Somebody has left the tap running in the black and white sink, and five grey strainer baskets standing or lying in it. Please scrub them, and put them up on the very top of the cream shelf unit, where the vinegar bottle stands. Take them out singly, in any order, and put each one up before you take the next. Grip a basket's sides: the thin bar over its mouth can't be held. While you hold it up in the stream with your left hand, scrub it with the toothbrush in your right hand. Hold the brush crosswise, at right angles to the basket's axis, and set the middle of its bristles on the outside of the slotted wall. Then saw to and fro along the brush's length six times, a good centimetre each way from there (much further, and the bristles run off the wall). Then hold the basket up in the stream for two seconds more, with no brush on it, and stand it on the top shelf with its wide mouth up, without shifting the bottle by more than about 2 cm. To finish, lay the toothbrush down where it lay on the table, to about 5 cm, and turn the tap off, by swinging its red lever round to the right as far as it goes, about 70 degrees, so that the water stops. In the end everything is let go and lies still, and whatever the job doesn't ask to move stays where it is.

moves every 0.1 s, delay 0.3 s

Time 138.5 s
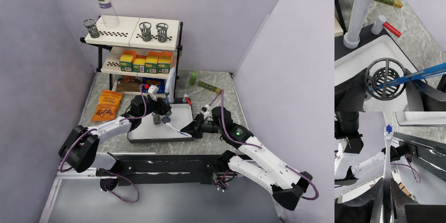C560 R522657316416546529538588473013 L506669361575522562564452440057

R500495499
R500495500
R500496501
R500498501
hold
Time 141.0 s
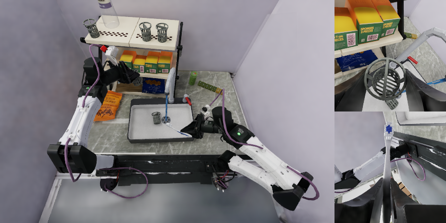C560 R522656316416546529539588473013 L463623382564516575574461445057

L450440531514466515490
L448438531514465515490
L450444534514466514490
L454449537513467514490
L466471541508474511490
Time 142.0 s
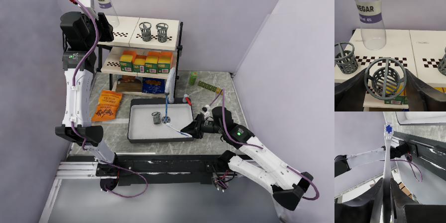C560 R522656316416546529539588473013 L437581406509495599600497491057

L498497518502497501490
L499496510502498501490
L500498503
L500499500
L499502499
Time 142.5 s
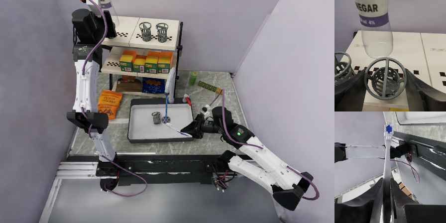C560 R522656316416546529539588473013 L434587422504497600600499496057

L499502498502498501490
L499501495
L499503496
L499503496
L499503497
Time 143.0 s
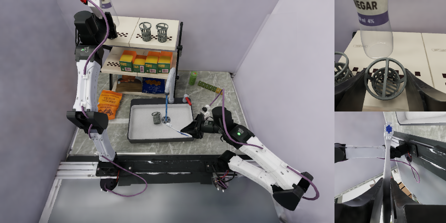C560 R522656316416546529539588473013 L434589423504495600600499496057

L500503497499498501514
L499504497
L500504497
L499498496500498501492
L500490493502498501490
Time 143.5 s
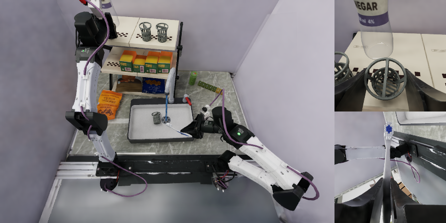C560 R522656316416546529539588473013 L434590423504495600600499496063

L501489493502499500493
L501489493
L500491494
L499493496
L500496499501500500509
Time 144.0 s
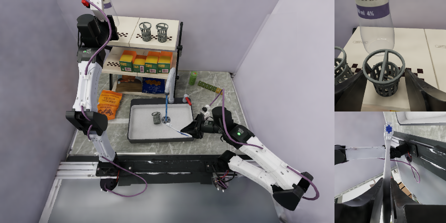C560 R522656316416546529539588473013 L434592423502497600600500498061

L500498501500500500509
L500499501500500500506
hold
L500505504
L500506504
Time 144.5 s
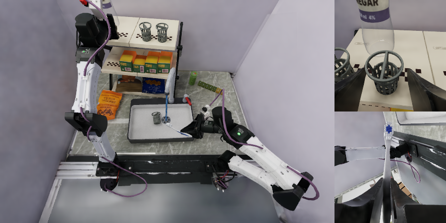C560 R522656316416546529539588473013 L434589422502495600600500498069

L500506504
L500506504
L500506504
L500506504
L500506504
L500506504
L500505504
L500505504
L500505503
L500503502
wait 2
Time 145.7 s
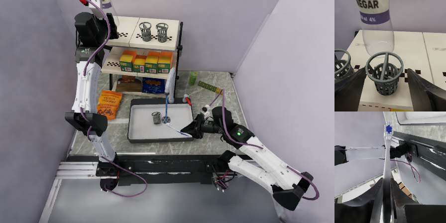C560 R522656316416546529539588473013 L434589422502495600600500498069

hold
R505502503501500496490 L500499501
R510504506503501492490 L500499503
R525510513507503483490 L499499507502500500500
R538520519509505473490 L499498511503500500500
R550531524510507465490 L498495512504500500500
R556539524511506459490 L497491511505500500500
R560544522511506456490 L497486507506500500500
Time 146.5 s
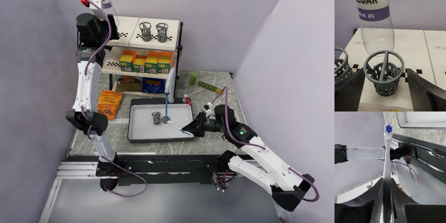C560 R525653318418547533542588478013 L434592424502497600600500498069

R562545521511506455490 L497482502507500500500
R562546522512506454490 L497480499507500500500
R563546524512507454490 L497481498506500500500
R562550526513508454490 L497482497506500500500
R563556527513509454490 L497484497505500500500
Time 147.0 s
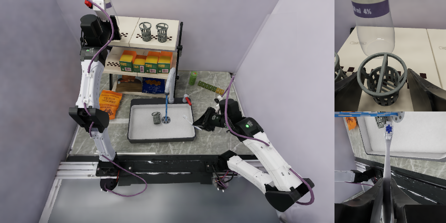C560 R541661328446568550572568486013 L434595428502497600600500498069

R562564527512510454490 L497486498505500500500
R559562530515510454490 L498487498504500500500
R548556527514508462490 L500489498503500500500
R538551523512506470490 L500492498
R526540516508505480490
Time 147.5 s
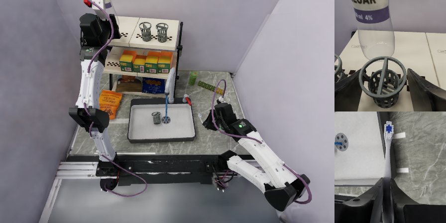C560 R560679337486576564595529486013 L434592428502494600600500498069

R517532511505504488490 L500505502
R511527504500503493490 L500507502
R509526499496502495490 L500506502
R509527494492502496490 L500506501
R508529490489501496490 L500505501
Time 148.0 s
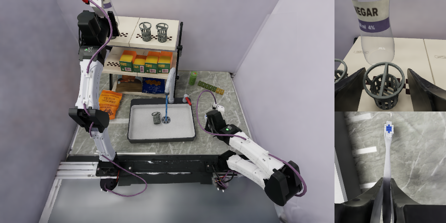C560 R569697343508571570599505484013 L434588427502491600600500498069

R509532487488501497490 L500505501
R510535483487501497490 L500505501
R510534482488501497490 L500505501
R511534480489501496490 L500505501
R511530480490501495490 L500505501
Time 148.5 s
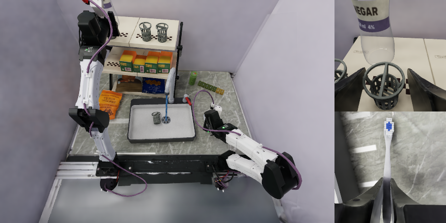C560 R568701345508573568599505484013 L434589427502491600600500498069

R512527480491501495490 L500503501
R512524481492501495506
R512522481492501495500
R512520481492502495500
R512519482492502495500
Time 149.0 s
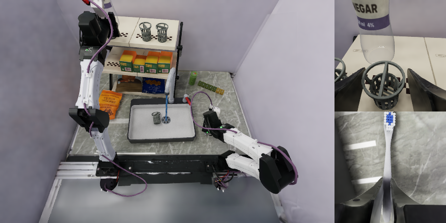C560 R567706344507576565599505484013 L434590428502492600600500498069

R512518483492502495500
R512518483492502495514
R511516484493501496500 L500498499
R509510488495501497500 L500497498
R505503496498501498491 L500496498
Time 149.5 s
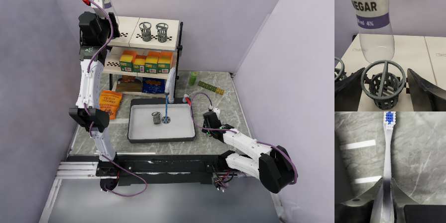C560 R568708343508577564599503484014 L434591428502493600600500498069

R503500499500501499490 L500496498
R503499499500501499492 L500496498
L500496498
L500496498
L500496498
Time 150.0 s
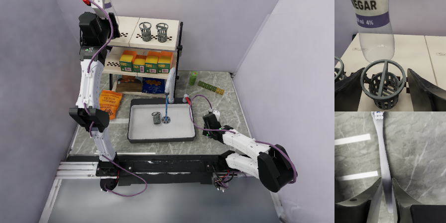C560 R570712340510580560599500484017 L434591428502493600600500498069

R501499500500501500506 L500496498
R500499501500501500506 L500497498
R500499501500500500505 L500497499
L500497499
L500497499
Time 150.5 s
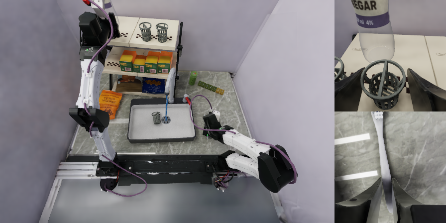C560 R570712339511580559599499483019 L434591428502493600600500498069

L500498499
hold
hold
hold
hold
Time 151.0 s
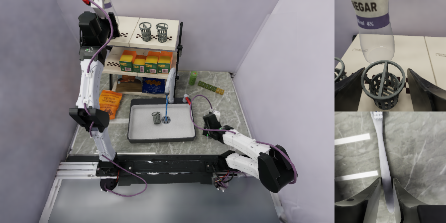C560 R570712339511580559598499483022 L434590428502492600600500498069

R500497502 L499499499
R499494503500498500500 L498498499
R499494505500494500500 L498498499
R497494508501491501500 L498498499
R495496510502490501500 L498498499
R494498510503491502500 L498498499
R492500510503493502500 L498498499
R492501509503495502500 L499498499
R492502507503496502500
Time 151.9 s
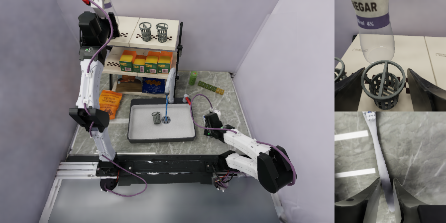C560 R572712339510581557599497487022 L434590428502492600600500498069

R493502505503497502500
R494502503502497502500 L500503501499501500491
R495502503502497502500 L500503501499500500491
R495502502502497502500 L500502501500500500494
R495502502502498502500 L500502501
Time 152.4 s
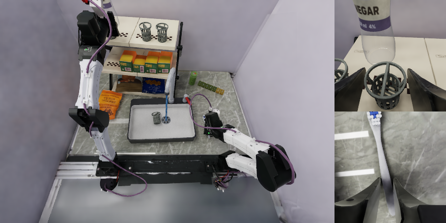C560 R572712341508581559599498490022 L434589427502491600600500498068

R495502501501498502500 L500502501
R497502500 L500502501
R498502499500499501490 L500502501500500500485
R499502498499499500490 L500501501500500500485
R499502498499500500492 L500500501500500500488
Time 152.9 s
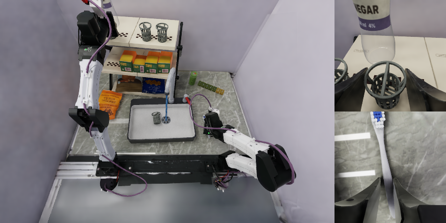C560 R571712342506579560600499491022 L434589427502492600600500498061

R500503497 L500500501500500500489
R500503497 L500500500500500500489
R500502497
R500502498499500500487
R501502498499501500487
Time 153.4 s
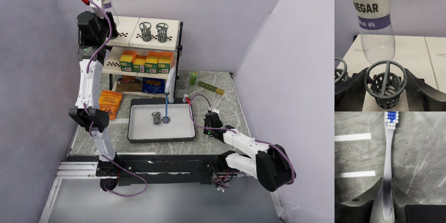C560 R570712342505579561600499492013 L434590427502492600600500498057

R501502498499501500488
R500502498499500500488
R500502497499500500488
R501502498
R501502498
R501502498
R500502498
R500502498
R500502498
R500502498
R500502498
R500502498 L500498500
R500501498 L500497499
R501501498 L500493498
R501502498 L500490497
R501502498 L500487491
R500502498 L500492488
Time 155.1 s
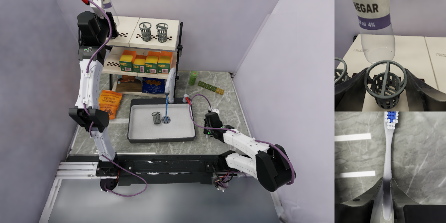C560 R570712342505579561600499492013 L434589427502492600600500498057

R500502498 L500499479496500500490
R500502498 L500496467497500500490
R500502498 L502492452498501500490
R500501498 L504482440502502500490
R501501498 L515489440504507499490
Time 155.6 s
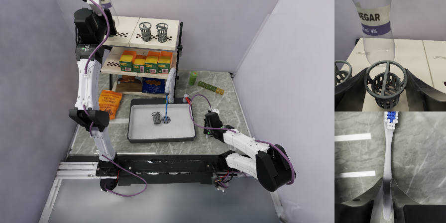C560 R570712342505579561600499492013 L434587425502492600600500498057

R501502498 L526503447505511498490
R501499498 L539525459504517497490
R500496498 L549539469503521497490
R500482498 L558547473502525496490
R500467498 L561545473503527495490
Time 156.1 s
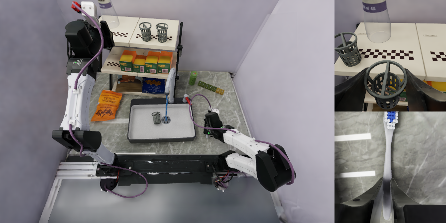C560 R570712342505579561600499492013 L436589403506496600600500494057

R492443495498499504490 L561540470505527494490
R483422497499498509490 L561536467506527494490
R462424487496494519490 L561535465507527494490
R445439473491490526490 L560535466506527494490
R435459461486487531490 L559537466505526493490
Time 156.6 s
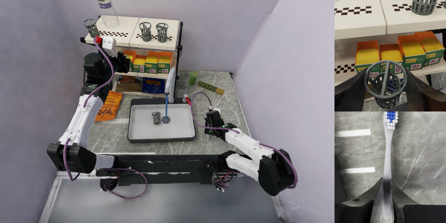C560 R570704341504581559600501493013 L454615392533501594594496467057

R431465459485486534490 L559539466505526493490
R433463465486487538490 L558540465504525493490
R434460472489487540490 L557539464504524494490
R438460478490487542490 L557538465505522494490
R439460482492486544490 L558541467504520494490
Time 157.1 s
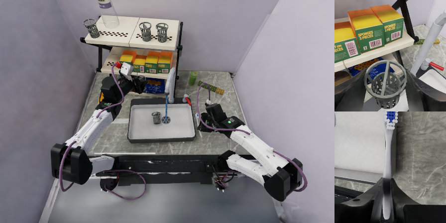C560 R550687333471583547595531504013 L475637380560499580580491440057

R442465483492485545490 L556543470503515495490
R446467484492484545490 L552539472503510495490
R449465490494485543490 L542527477504505495490
R451463495496485542490 L533519484504500495490
R455463503499488537490 L521509493504497495490
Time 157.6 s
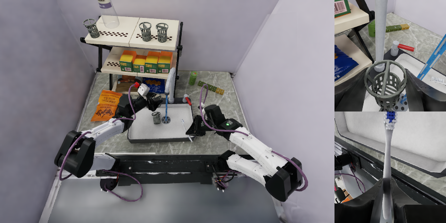C560 R531682323432569526572569504013 L496658365579498561561489421057

R460464509502489532490 L514504497503496496490
R464465519506492525490 L506501500502496497490
R467467528508493520490 L503500501501496498490
R473471529509495515490 L501502501500497498490
R476469529511496512490 L502505500
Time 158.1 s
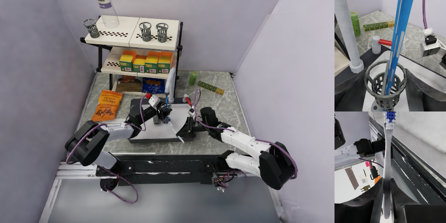C560 R518682321411544511544590496013 L508666359582495557556490418057

R481466525512497511490 L502506500
R485468520512498509490 L502507500
R489472514510498508490 L502506499
R492475510509498507490 L501503499
R493476509509498506490
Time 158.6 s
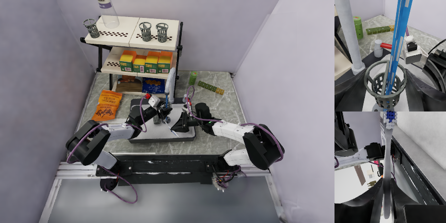C560 R510681329406534507534594497013 L508665359580491559558490419057

R493476508509499506490
R493476508509499506490
R493476508508499506490
R494478508508499505490
R496484505506499504490
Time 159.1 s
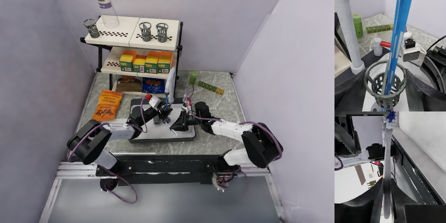C560 R509680330406533507533595498013 L508666359580492560559490420057

R499492501503499502490
R501497499
R501499498
hold
hold
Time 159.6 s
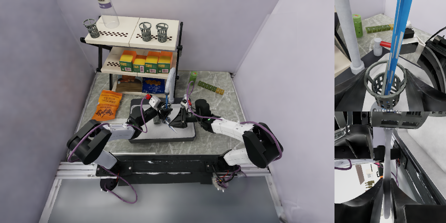C560 R508674333404528508528596505013 L508666359580492560559489420057

hold
R501502500
R501502500
R500502499
R500502499
R500502499
R501502500
R501502500
R501502500
R500502499
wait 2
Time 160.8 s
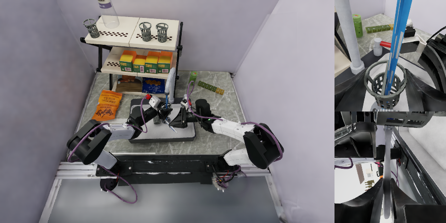C560 R508674332404527508528596505013 L508666359580492560559489420057

hold
R501501502
R502502502500502500490
R503502503
R504503504500503500490
R504503504500503500490
R505503504500504500490
R504503503500503500490
R504503503500503500490
R503503504500503500490
R503503504500503500490
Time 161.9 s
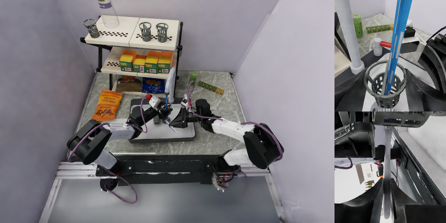C560 R508674332404528508528596505013 L508666359580492560559489420057

R502502503
R501500503
R500499502
R500498502
hold
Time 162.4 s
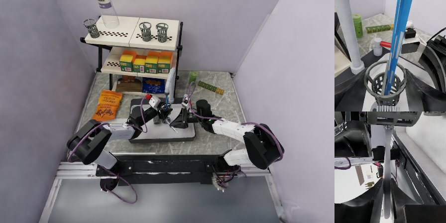C560 R509675333405528510529596504013 L508666359580492560559489420057

hold
hold
hold
R501500500
R501500501
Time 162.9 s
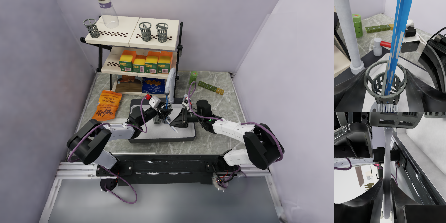C560 R509675333405528511528596505013 L508666359580492560559489420057

R502500501
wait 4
R497501506
R493501512499500499490
R493501512
R494500511
R501499500
R506499493501501500490
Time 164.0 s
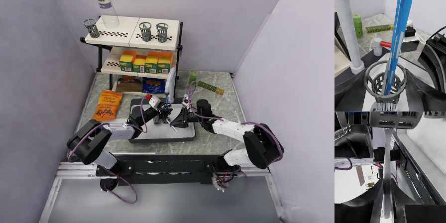C560 R509675334404527510528596504013 L508666359580492560559489420057

R509498487
R512499484502501500490
R506501491
R501504498
R494507509497500498490
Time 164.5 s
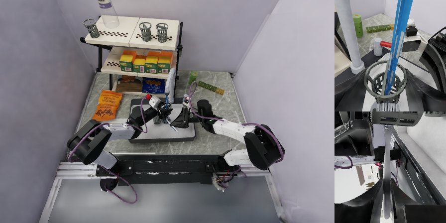C560 R510674332404526511527596505013 L508666359580492560559489420057

R489508516496500497490
R486507520497500497490
R486501521
R492499511
R497499503
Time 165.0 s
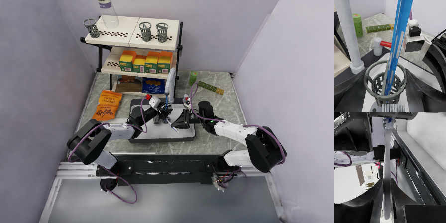C560 R510675333404527511528596504013 L508666359580492560559489420057

R503499493
R508498486502501500490
R510499484
R509501485
R501504497
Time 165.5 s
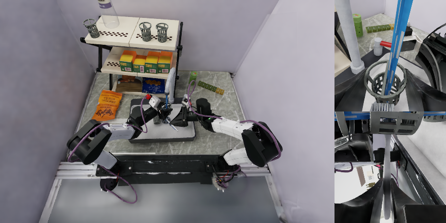C560 R509674335404527511528596504013 L508666359580492560559489420057

R496507505498500498490
R491508513497500498490
R486508520496500497490
R486502521
R488497517
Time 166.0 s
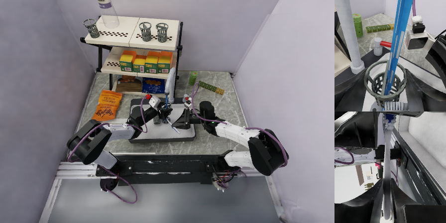C560 R511674331404526512527596506013 L508666359580492560559489420057

R496497505
R501498496501500500490
R506498489502500500490
R510498483502501501490
R509499485
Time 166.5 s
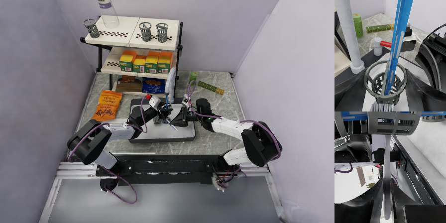C560 R509675335405528511528596503013 L508666359580492560559489420057

R505501491
R496503504
R491505512498500498490
R487505518498500498490
R484503522498500498490
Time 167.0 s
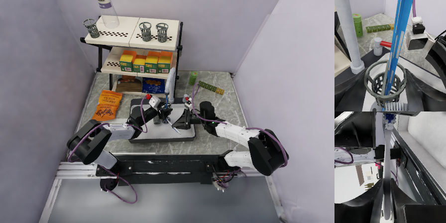C560 R512673331404526512527596506013 L508666359580492560559489420057

R488500517
R492498510
R499498498
R504497491502500500490
R507497486
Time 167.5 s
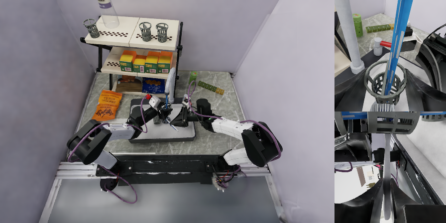C560 R509675335404528511528596503013 L508666359580492560559489420057

R510498482502500500490
R506502489
R501506497
R494509507497500497490
R489510515496500497490
